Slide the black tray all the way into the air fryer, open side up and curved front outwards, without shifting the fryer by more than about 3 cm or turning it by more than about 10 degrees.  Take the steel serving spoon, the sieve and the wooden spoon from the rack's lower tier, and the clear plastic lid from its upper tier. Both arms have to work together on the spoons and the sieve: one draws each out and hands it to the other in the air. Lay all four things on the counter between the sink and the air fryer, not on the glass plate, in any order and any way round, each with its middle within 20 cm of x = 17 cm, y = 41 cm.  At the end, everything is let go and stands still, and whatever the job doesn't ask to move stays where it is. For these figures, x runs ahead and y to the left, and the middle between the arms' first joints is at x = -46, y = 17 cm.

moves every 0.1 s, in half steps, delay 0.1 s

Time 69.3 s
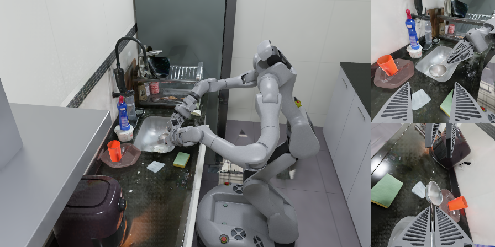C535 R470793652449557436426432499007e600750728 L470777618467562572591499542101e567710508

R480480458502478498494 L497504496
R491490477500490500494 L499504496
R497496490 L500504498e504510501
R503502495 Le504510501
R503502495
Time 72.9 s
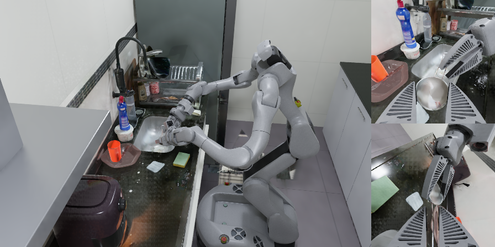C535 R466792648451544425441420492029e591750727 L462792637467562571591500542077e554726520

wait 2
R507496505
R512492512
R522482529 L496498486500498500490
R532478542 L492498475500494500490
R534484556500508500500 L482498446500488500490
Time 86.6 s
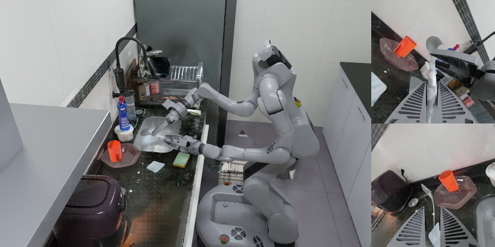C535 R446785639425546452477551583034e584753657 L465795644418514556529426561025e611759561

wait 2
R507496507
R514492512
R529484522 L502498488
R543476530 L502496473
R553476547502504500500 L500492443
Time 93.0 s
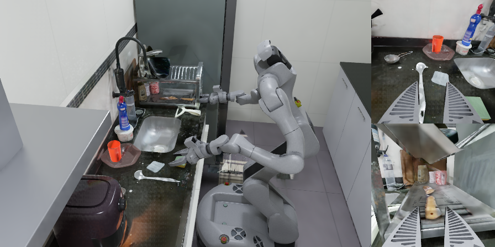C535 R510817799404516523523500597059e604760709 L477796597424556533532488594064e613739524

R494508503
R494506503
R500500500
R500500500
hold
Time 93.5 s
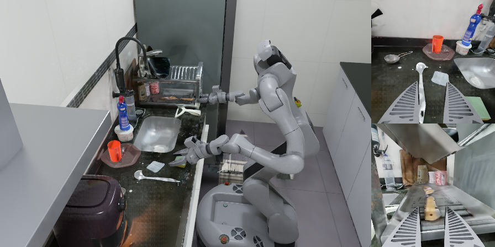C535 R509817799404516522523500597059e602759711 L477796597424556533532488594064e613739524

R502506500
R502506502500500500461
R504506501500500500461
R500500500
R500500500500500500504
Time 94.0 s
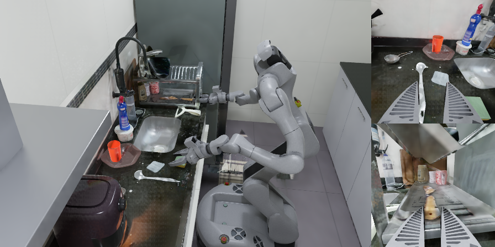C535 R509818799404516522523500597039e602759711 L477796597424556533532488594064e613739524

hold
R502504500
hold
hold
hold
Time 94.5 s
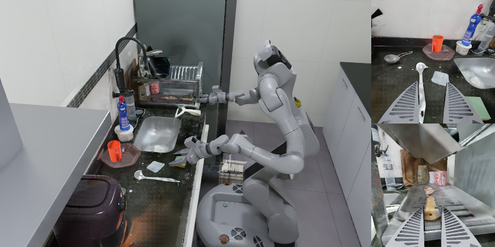C535 R509818799404515522522500597041e602759711 L477796597424556533532488594064e613739524

R502502500500500500507
R502502500500500500507
R500498500500500500505
hold
hold
hold
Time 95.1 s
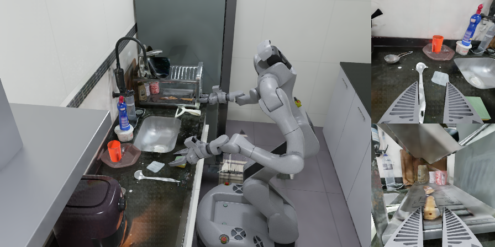C535 R509818799404516522523500597047e602759711 L477796597424556533532488594064e613739524

hold
R500502500
R502504500
hold
R500500500
hold
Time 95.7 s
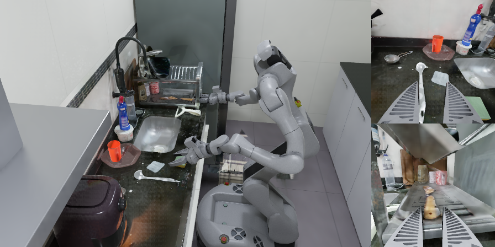C535 R509818799404515522523500597047e602759711 L477796597424556533532488594064e613739524

hold
hold
hold
R500500500500500500473
R500500500500500500473
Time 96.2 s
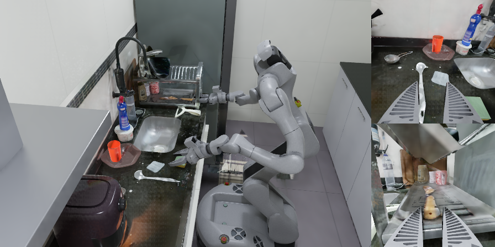C535 R509818798404516522523500597039e602759711 L477796597424556533532488594064e613739524

R500500500500500500482
R500500500500500500482
R500500500500500500482
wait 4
R504494499
R506488499
R516472500
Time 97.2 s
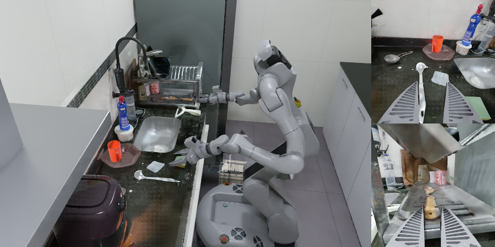C535 R509817798404516522522500598039e605760709 L477796597424556533532488594064e613739524

R527460502
R570460498499502496490
R606462493499500492490
R628466488498500488490
R632468488498500486490
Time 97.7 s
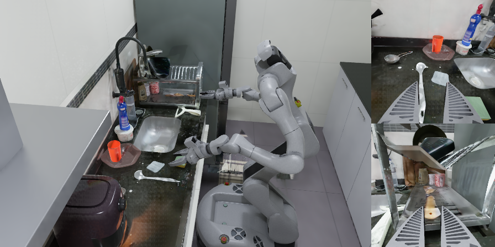C535 R527807797405520522522500597039e621759701 L477796597424556533532488594064e613739524

R634468488498498488490
R634466488496498488490e611462483
R632466488496500488490e611454485
R636470487498500486490
R634466490498498486490
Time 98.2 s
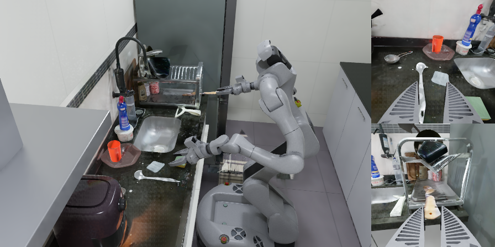C535 R560799794407530521522500598039e646751696 L477796597424556533532488594064e613739524

R632466488498498486490
R628464488498498488490e588432494
R627466486496498488490e588422496
R597472483494492489490
R564470479489484491490
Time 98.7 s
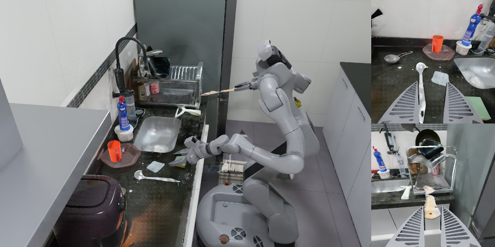C535 R589791790410540517519502598039e663737697 L477796597424556533532488594064e613739524

R521470475483478496490e535442560
R496474474479474497490e527440575
R480480460477470495490
R466480456476470499490
R449486438472478502490e516432560
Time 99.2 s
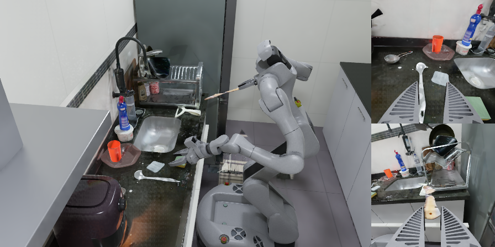C535 R588785781409540489498522598039e670726708 L477796597424556533532488594064e613739524

R450492428473482496490
R432498402467490498490
R420502386464496501490
R416502378464500501490e522468485
R416502378464502499490e519470491
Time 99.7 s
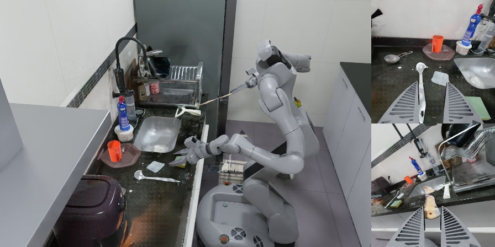C535 R571784757410534472491549587039e673717712 L477796597424556533532488594064e613739524

R420504376463500497490 L501498504504498499500
R416502376464498501490 L501496508508498499500
R414500379464500501490 L503490520520496497500
R411498381464502501490 L504488528528496496500
R411496379464500503490 L504488530529494494500
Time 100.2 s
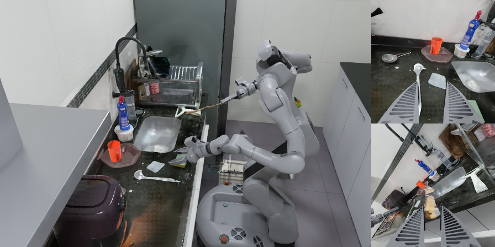C535 R551785726411526463493574567039e674718709 L477793601424553538530478593064e615740526

R409496381464500503490 L504488530529494494500
R407494384464502503490 L502484532532494496500
R407494382464502503490 L502484530532492496500
R407494384464502503490 L502486530531492494500
R405492386464502503490 L502486532531494494500
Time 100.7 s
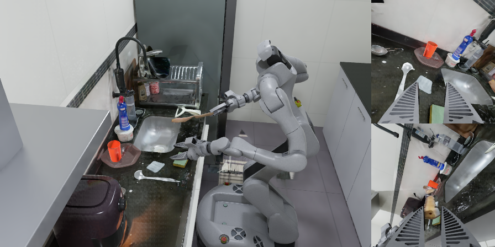C535 R530787695410513458494592539039e668730703 L478790608424545546524453585064e620743532

R405492386462502503490 L502484532532494496500
R406490388464502505490 L500482530532492496500
R406494392464502503490 L502486532531494494500
R404494392464504503490 L505486534531494494500
R404494390464504503490e420562420 L503484534532494496500
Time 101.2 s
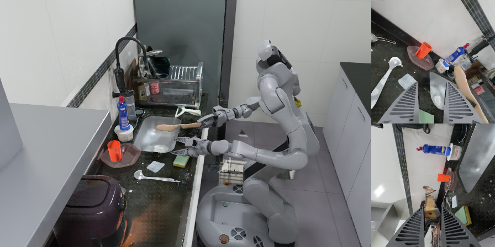C535 R509787665410498456494600508039e655746690 L478785616423535553518431571064e624746540

R403494394462504503490e414554417 L502484532532494496500
R406496392464502501490 L502486530529494494500
R411494397466502501490 L502486530529494494500
R432494429474504502490 L501490522522494497500
R452492460484504502490 L502496512514496498500
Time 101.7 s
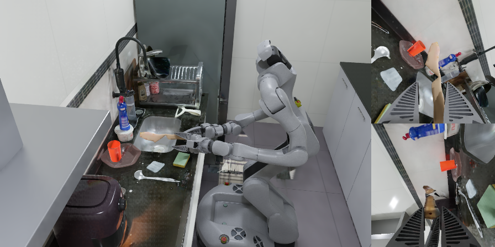C535 R490788639409486460495598479039e638755675 L479781623421524557512416553064e626749546

R474494485492502503490 L501498506508498499500
R488494498
R494496503
R496496503
R496496503
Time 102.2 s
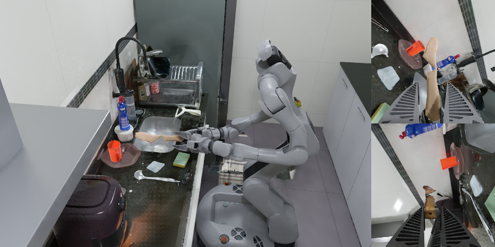C535 R487788637409484461494597476039e633757671 L479781624421523557512415551064e627749548

R496496503
hold
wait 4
L496502503
L491504507
L476506513500498500500
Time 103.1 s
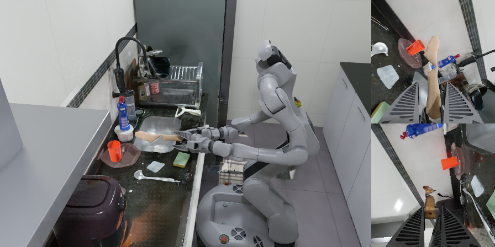C535 R486787637409484461493597476039e633757671 L479782625421523557511414550064e626750549

L464508517498494502500
L460510518496494503500
L460510516
L463508513
L467506513
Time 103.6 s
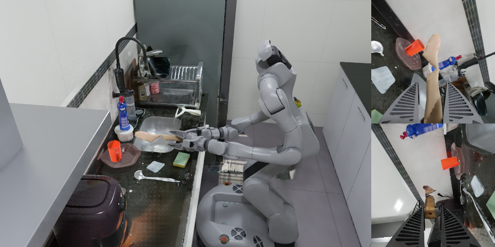C535 R486787637409484461493597476039e633757671 L471784630420522555510414550064e621754553

L477504507
L484504504
L490504499498498502460
L494504497498498502460
L498502498498500500466
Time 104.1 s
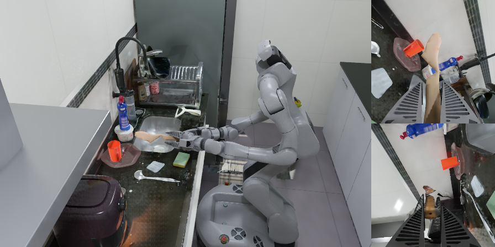C535 R486787637409484461493597476039e633757671 L468784632419521555511414550036e617756555

L497502496498500500477
L497502496498500500477
L497502496498498500477
L497502496
L497502496
L499502494
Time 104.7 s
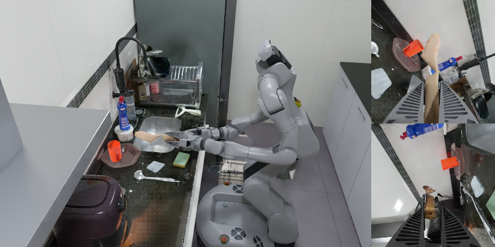C535 R486787637409484461493597476039e633757671 L468784632419521555511414550036e617756555

L499502494
R502500498500500500522 L499502496
R502500500500500500522 L499502496
R500500500500500500518
hold
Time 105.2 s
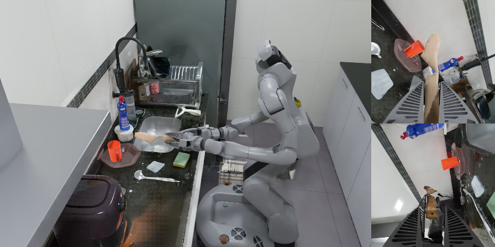C535 R486787637409483461493597475058e633757672 L467785631419522554510415551036e617756555

hold
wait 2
R509504505
R516504512
R534506530 L498498488
R548508544 L497498476
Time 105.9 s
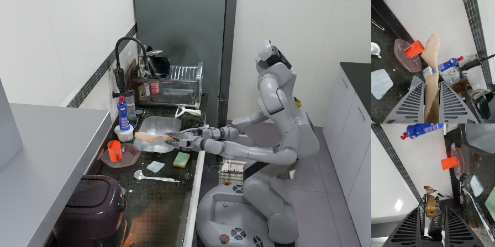C535 R489787639409483461493597475059e636756673 L467785630418522554511415551036e617755554

R557506549 L495498450498502498490
R559502550 L492496430
R561488550 L493510422485506496490
R561476548 L495524424473510492490
R559468546 L495536422460512487490
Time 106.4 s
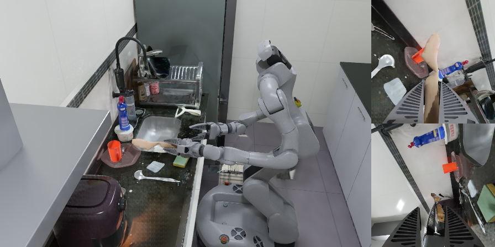C535 R503785652409483462493597476059e646752679 L465787612421530553509420559036e614753544

R559468544 L497544424451516485490
R545478530 L497546424449516483490
R531486518 L495544420447516483490
R514492510 L493542420447516485490
R505498507 L490546417447516485490
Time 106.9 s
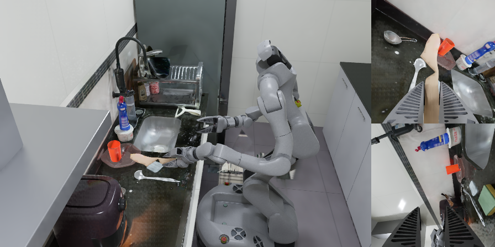C535 R512780658409484461493597476059e654747683 L466800591434563541508452587036e600747530

R501500504 L491548419454514486490
R501500504 L492548424458514488490
R501500504 L491554437468510490490e443448451
R501500504 L488558441475506493490e457448455
R501500504 L489562449486500498490
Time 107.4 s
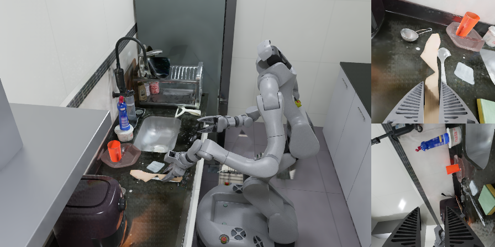C535 R512780658409484461493597476059e654747683 L465814576446580524514480597036e586740521

L491564461
L497556478
L500542486
L499524492
L499516494
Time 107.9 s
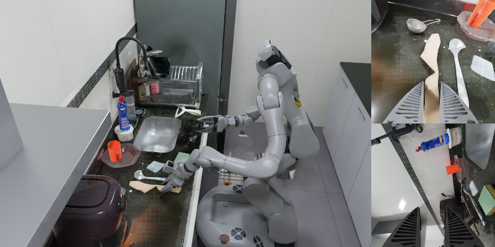C535 R512780658409484461493597476059e654747683 L464825571445581522514482597036e584737519

L499508496500500500520
L499504496500500500520
L499502494498500500518
L499502494
L499502494
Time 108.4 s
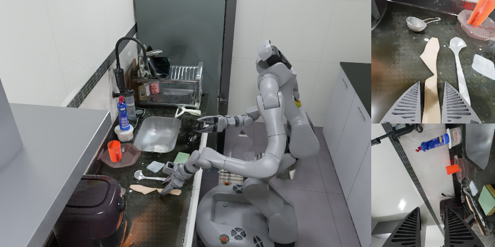C535 R512780659409484461493597476059e654747683 L464826571445581523514482597054e584737518

L499502496
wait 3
L506490497
L511478494
L527456494
L542440494
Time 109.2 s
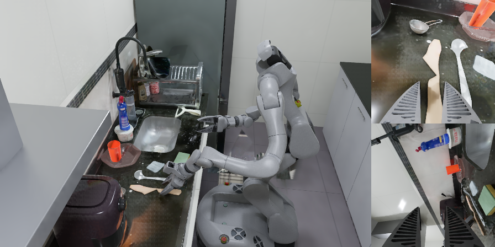C535 R512780659409484461493597476059e654747683 L465821568444580521513483598054e587735517

L546430494
L544426496e529464474
L534422497e516456470
L525420492
L518442498
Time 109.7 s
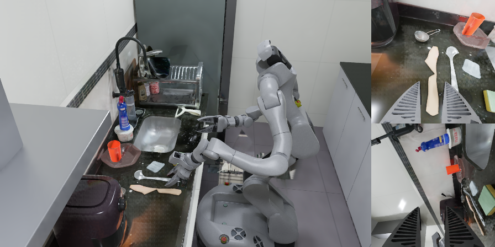C535 R512780659409484461493597476059e654747683 L473801565445580522513483598054e593728512

L512462502e497456476
L509482505e495462480
L504496501
L505500505
L503498506
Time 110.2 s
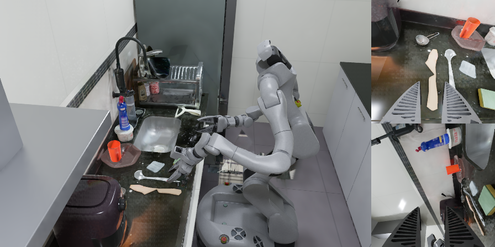C535 R512780659409484461493597476059e654747683 L474797564445581521513483598054e593723509

L503498506
L501496506
L501496506
L501498504
hold
hold
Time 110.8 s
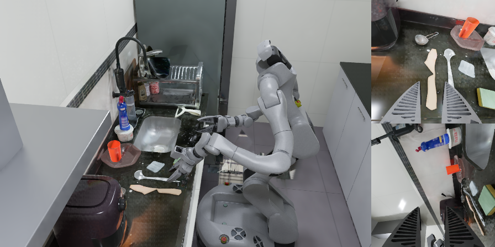C535 R512780659409484461493597476059e654747683 L474797565445581522514483598054e593722509

hold
hold
hold
hold
hold
